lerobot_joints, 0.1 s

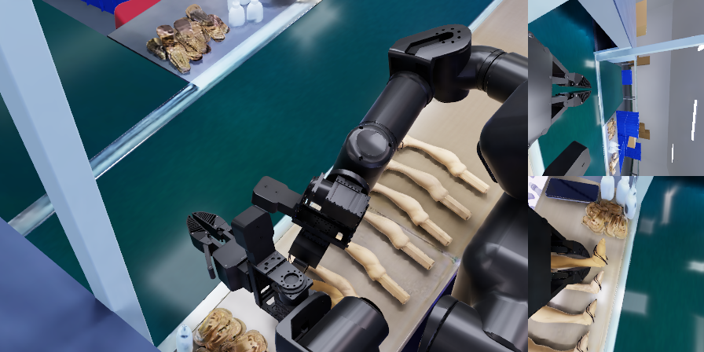R joints -84 -13 95 -108 -156 5 -75, 342 127 63, 18 19 -97, 22 -96 -14, 20. L joints 1 9 9 -158 15 76 -4, 476 222 220, 96 -15 -22, -16 -99 -3, 5. Camera 26 593 1025, 41 -49 -77, -78 -63 -1
{"right_j1.pos": -84.2, "right_j2.pos": -13.3, "right_j3.pos": 94.9, "right_j4.pos": -108.4, "right_j5.pos": -155.9, "right_j6.pos": 5.0, "right_j7.pos": -75.4, "right_grip.pos": 21, "left_j1.pos": 0.6, "left_j2.pos": 9.3, "left_j3.pos": 8.7, "left_j4.pos": -158.4, "left_j5.pos": 14.9, "left_j6.pos": 75.8, "left_j7.pos": -3.7, "left_grip.pos": 5}

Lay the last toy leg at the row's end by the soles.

{"right_j1.pos": -80.6, "right_j2.pos": -13.1, "right_j3.pos": 96.1, "right_j4.pos": -109.7, "right_j5.pos": -153.4, "right_j6.pos": -4.1, "right_j7.pos": -76.2, "right_grip.pos": 0, "left_j1.pos": 0.6, "left_j2.pos": 9.3, "left_j3.pos": 8.7, "left_j4.pos": -158.4, "left_j5.pos": 14.9, "left_j6.pos": 75.8, "left_j7.pos": -3.7, "left_grip.pos": 5}
